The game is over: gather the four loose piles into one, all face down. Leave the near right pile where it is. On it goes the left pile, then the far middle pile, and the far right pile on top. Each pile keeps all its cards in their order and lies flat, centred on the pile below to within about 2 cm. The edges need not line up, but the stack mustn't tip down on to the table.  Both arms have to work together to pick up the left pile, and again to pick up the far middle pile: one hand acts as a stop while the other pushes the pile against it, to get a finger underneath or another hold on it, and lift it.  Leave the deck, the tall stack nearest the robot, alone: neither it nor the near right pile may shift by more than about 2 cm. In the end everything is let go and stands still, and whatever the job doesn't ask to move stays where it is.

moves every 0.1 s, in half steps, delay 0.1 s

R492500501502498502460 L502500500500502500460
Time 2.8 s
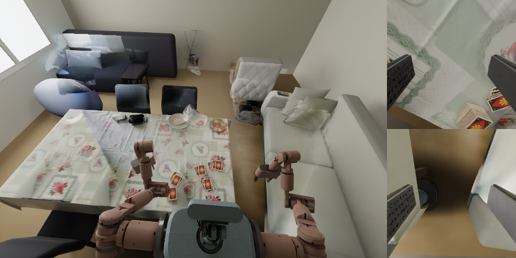C548 R628774371499600501600501495082e645740324 L420775387500600502580499559082e440742342

R486502499502496504460 L498496500500502502460
R470504498505494508478 L500498502500506502471
R456506499509492509490e509506487 L504500502500508500482
R440506501511488511500e511510483 L508500501500512500493
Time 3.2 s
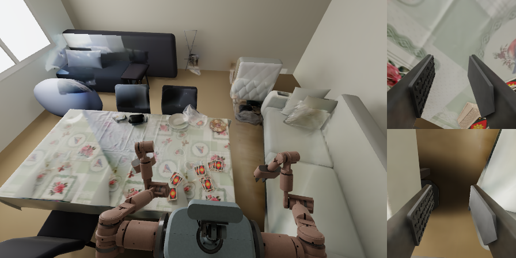C548 R623774371495600504600505498039e644742323 L421775387500600502583499556033e440742341

R434506499513482513500 L510500501500516502500
R418508500515482517500 L512502501500518502500
R408510501517482519500 L516504501500518500500
R398510500522478520500e590470469 L518504503500522500500
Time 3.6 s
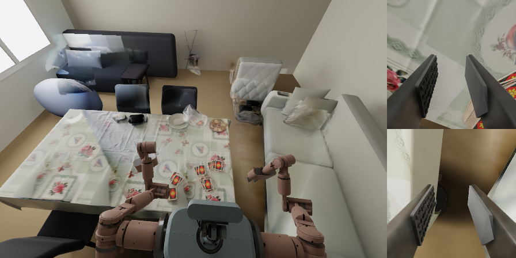C548 R608775372484598514598515511037e646743320 L425776387500600501589499545029e441743340

R390510498524478520500e685380478 L518504503500524502500
R401514494525474514500 L520506500500524502500
R398512498529474516500 L522506500500526500500
R392510500531476516500 L522508502500528500500
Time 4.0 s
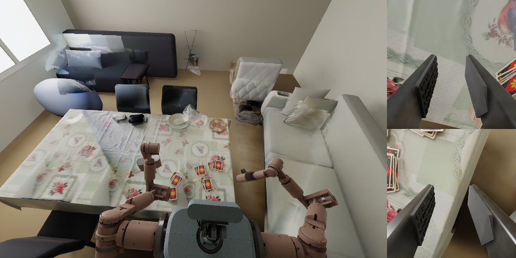C548 R582777374465589528592526530037e667726318 L430778387501600501596499526029e441745339

R380508503533478517500 L524508502500528502500e486510495
R370506502535476517500 L524508502500528502500e482510495
R367508498535476515500 L522508502500528502500
R365510496535478515500 L522510502500528502500
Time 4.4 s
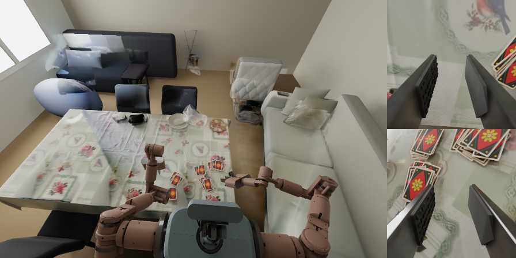C548 R557778376450575543582526550037e667714324 L437781388501600500600499504029e440746338

R363512493533480515500 L522510502500528500500
R367516490533482515500 L522510502500526500500
R369516492533484515500 L522510502502524502500e478508500
R377516491529488514500 L520510502502522502500e472508502
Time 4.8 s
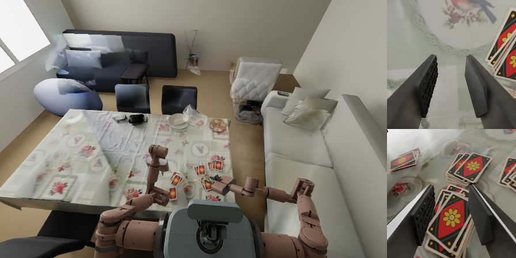C548 R530780376436556553571518568037e653730324 L444783388502600499598498482029e440748337

R381514493527490512500 L516512503500524502500
R389514493527490510500 L516510505500520500500
R395514492525492510500 L514510505500518500500
R407516493519494509500 L512510503502516502500
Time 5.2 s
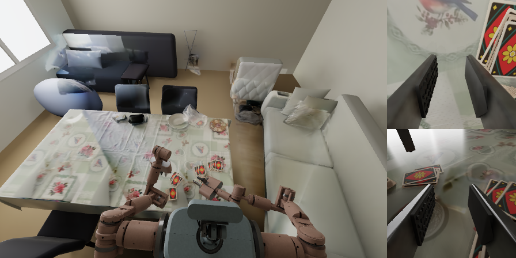C548 R506783377428538558565506576037e636747317 L449786388503600499594497466029e437749337

R417514492517496509500 L510510503502512502500e474502504
R429516493513498507500 L508512503500508502500e468502506
R437518493506498504500 L502514506500506502500
R449518494 L502514506
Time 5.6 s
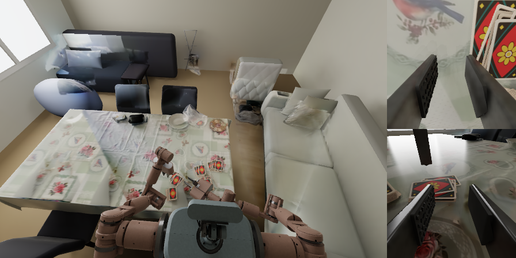C548 R492786377425528560563500578037e622757309 L453789388502600499591497458029e434750337

R460516497 L502514504
R478510496 L498508502e482502501
R494502494 L494500502e482500505
L488496505
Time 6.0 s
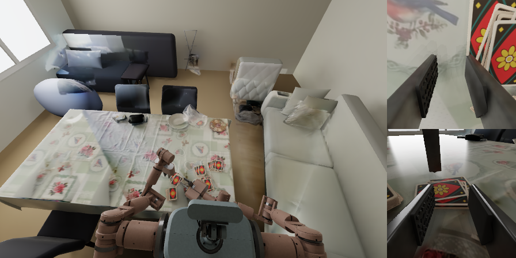C548 R484789376425527560562499578037e614759307 L455793387503600498590497457029e432751336

L492496507
L492496505
L492496505
L496498504
L498498502
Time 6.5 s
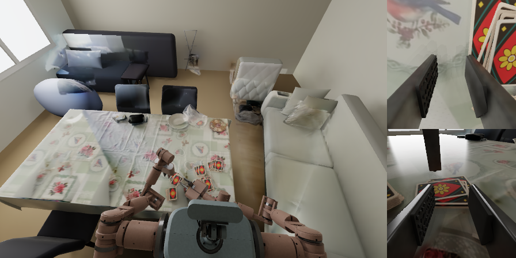C548 R484789376425527560562500578037e614759307 L454793388502600498590497457029e431750336

hold
R508510521 L497506512
R517520543502500502500 L494514525
R512518529 L495518514
R502516506 L498518502
R498512498 L500516500e480504498
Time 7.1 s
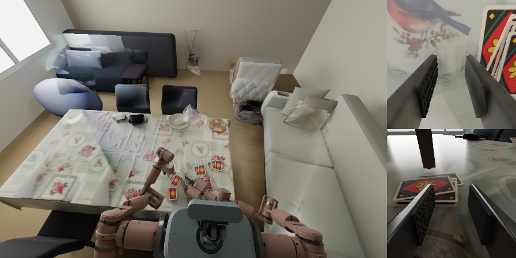C548 R486792381425526560562499578036e614758308 L453794391502600499590498457029e430750337

R500512498 L500512500e478502502
R500508500 L498508500
R500508500 L498506500
R498506500 L500504498
